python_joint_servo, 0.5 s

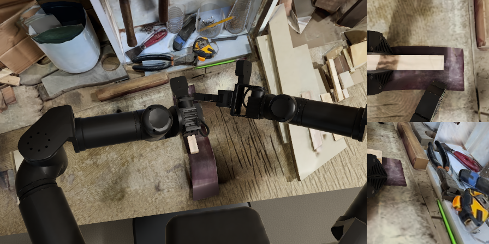R joints -81 -53 113 -103 -139 3 -6, 503 -59 16, 39 67 -63, 5 -70 -71, 0. L joints 92 155 75 -106 162 -2 75, 403 -18 29, 9 0 -100, 9 -100 1, 26. Camera 153 32 993, 26 -3 -96, -13 -99 0
right.servo_j([-1.422, -0.927, 1.978, -1.789, -2.435, 0.054, -0.099])
right.gripper.move(0.000)
left.servo_j([1.613, 2.701, 1.317, -1.856, 2.829, -0.029, 1.313])
left.gripper.move(0.026)

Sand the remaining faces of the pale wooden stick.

right.servo_j([-1.421, -0.927, 1.982, -1.789, -2.437, 0.060, -0.105])
left.servo_j([1.602, 2.690, 1.281, -1.987, 2.840, -0.138, 1.316])
left.gripper.move(0.000)
